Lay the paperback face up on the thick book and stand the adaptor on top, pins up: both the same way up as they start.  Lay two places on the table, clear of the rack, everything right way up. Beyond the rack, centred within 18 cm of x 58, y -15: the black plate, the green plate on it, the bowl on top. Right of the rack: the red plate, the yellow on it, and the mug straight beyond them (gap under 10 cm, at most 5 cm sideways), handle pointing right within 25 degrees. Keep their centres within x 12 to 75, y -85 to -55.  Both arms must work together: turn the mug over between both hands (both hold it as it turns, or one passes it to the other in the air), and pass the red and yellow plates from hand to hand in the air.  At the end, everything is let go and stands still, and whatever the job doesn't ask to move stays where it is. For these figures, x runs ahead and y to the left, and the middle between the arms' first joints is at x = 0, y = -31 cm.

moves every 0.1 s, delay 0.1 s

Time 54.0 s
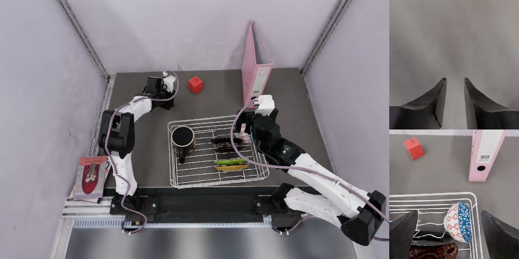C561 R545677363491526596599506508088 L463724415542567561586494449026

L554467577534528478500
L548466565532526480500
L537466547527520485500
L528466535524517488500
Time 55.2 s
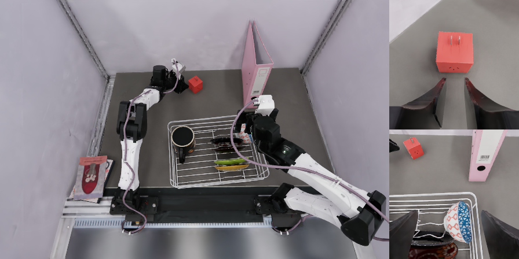C561 R545677363491526596599506508088 L481720440574533558563494423026

L503488506507501498500
L502492505505500499500
L501496503
hold
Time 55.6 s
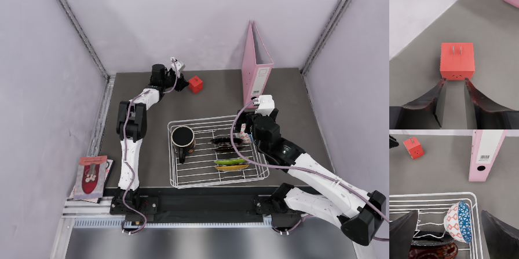C561 R545677363491526596599506508088 L481716442576528559562499421026

hold
L500502500
L499503499
L499503500
L499503500
L499503500
L499503500
L499502500
L499502500
L499502500499500500540
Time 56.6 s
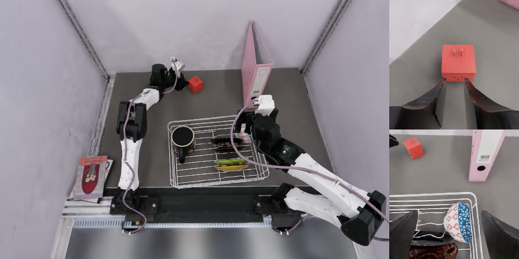C561 R545677363491526596599506508088 L481716442576527559562499421026

L499501499499500500540
L504507501499500500540
L509512503499500500522
L514519506499500500518
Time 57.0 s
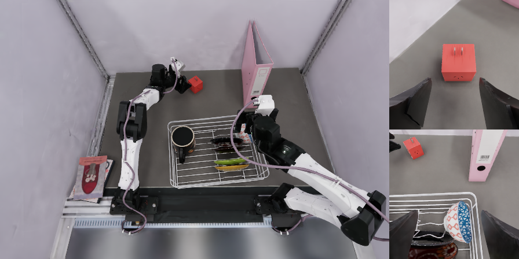C561 R545677363491526596599506508088 L481717442576527560562499422074

L519523508500501500508
L525523508
L529520508
L528517509
